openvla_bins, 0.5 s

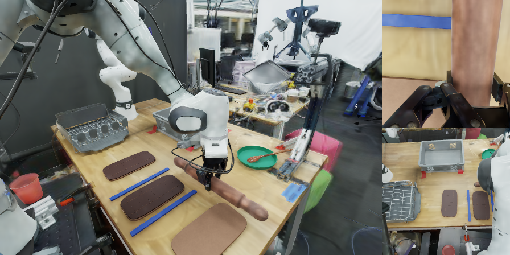R 77 205 682, 3 90 43, 73 -32 61, 50. Camera 546, -5 -90 -43

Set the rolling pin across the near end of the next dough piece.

81 131 122 128 130 130 29
